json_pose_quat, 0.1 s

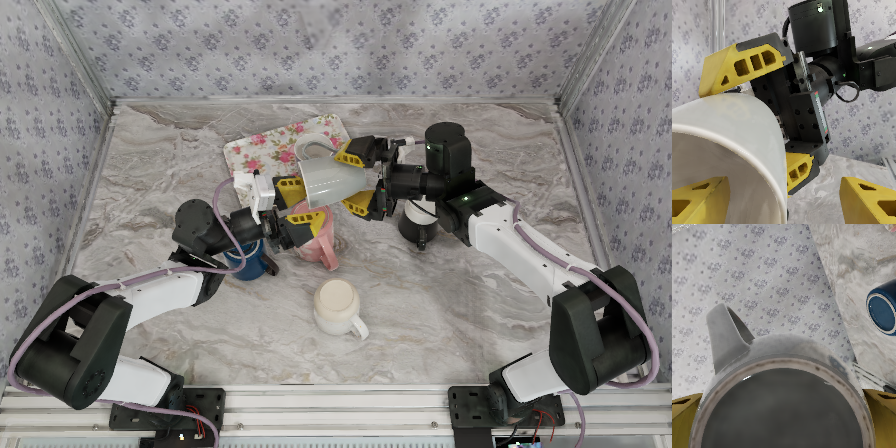R 323 -14 268, 25 94 -22, -38 -12 -92, 75. L 273 35 269, 28 -95 15, -96 -27 11, 52. Camera -162 -1 958, 50 0 -87, 0 -100 0
{"right": {"position": [0.323, -0.014, 0.268], "rotation": [0.624, -0.746, 0.230, 0.026], "gripper": 0.075}, "left": {"position": [0.273, 0.035, 0.269], "rotation": [0.487, 0.543, -0.359, 0.582], "gripper": 0.052}}

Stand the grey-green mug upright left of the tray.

{"right": {"position": [0.323, -0.014, 0.267], "gripper": 0.034}, "left": {"position": [0.275, 0.030, 0.272], "rotation": [0.482, 0.541, -0.357, 0.589]}}
